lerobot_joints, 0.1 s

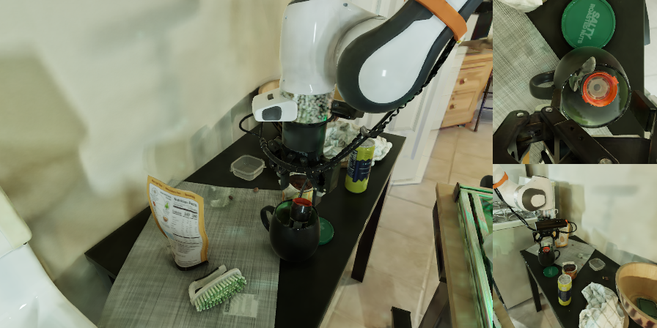R joints 14 -4 0 -150 1 146 -58, 420 103 148, 0 0 -100, -94 34 1, 71. Camera 297 578 537, 37 -75 -55, -91 -42 -4
{"j1.pos": 13.9, "j2.pos": -4.0, "j3.pos": -0.3, "j4.pos": -149.8, "j5.pos": 0.6, "j6.pos": 146.2, "j7.pos": -57.6, "grip.pos": 81}

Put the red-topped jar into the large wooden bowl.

{"j1.pos": 14.1, "j2.pos": -3.2, "j3.pos": 0.0, "j4.pos": -151.2, "j5.pos": 0.3, "j6.pos": 148.6, "j7.pos": -55.7, "grip.pos": 81}
